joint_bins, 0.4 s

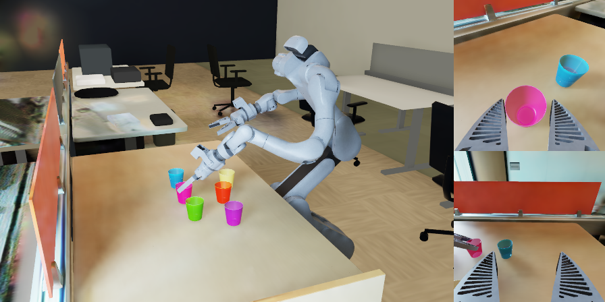R joints -128 3 9 -164 6 -17 6, 337 -256 237, 93 1 -36, 1 -100 0, 119. L joints 35 31 25 -113 -24 65 -17, 577 40 82, 51 -48 -71, -68 -73 1, 90. Camera 980 1686 864, -32 -88 -34, -94 34 0

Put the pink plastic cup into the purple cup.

128 128 128 128 128 128 128 252 128 130 128 128 125 125 130 167
